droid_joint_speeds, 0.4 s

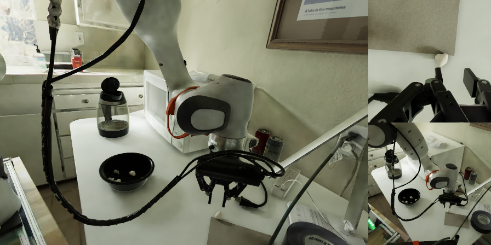R joints -43 26 4 -125 -3 154 -65, 441 -355 53, 2 -2 -100, -47 88 -3, 35. Camera 46 -537 444, 71 60 -36, 67 -74 9

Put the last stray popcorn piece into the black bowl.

[0.00, 0.15, -0.02, 0.04, -0.01, 0.11, -0.02, 0.62]
